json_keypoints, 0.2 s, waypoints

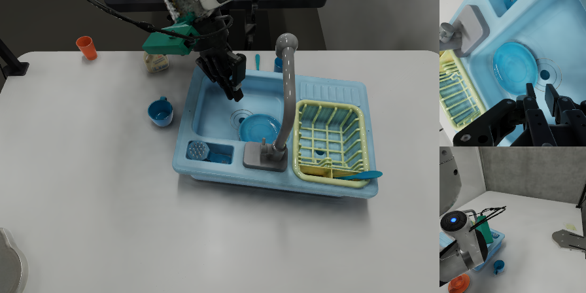R 502 14 120, 38 39 -84, -58 -60 -55, 20. Camera 867 -19 590, -46 0 -89, 1 100 0
{"arm": {"points": [455.7, -32.6, 220.0, 513.4, 26.3, 130.6, 490.3, 2.6, 108.8]}}

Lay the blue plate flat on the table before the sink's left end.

{"arm": {"points": [452.4, -30.8, 219.5, 509.5, 26.7, 128.7, 485.7, 2.8, 107.4]}}
